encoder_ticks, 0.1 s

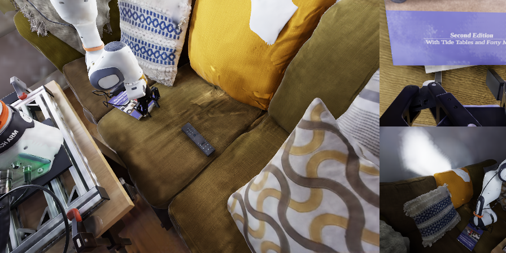R joints 25 67 2 -127 40 195 59, 355 81 176, 0 -15 -99, 96 29 -4, 60. Camera 253 -470 893, 21 44 -87, 77 -63 -13
2330,2812,2071,599,2501,4264,2725,60

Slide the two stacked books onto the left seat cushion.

2377,2811,2093,599,2556,4229,2780,60
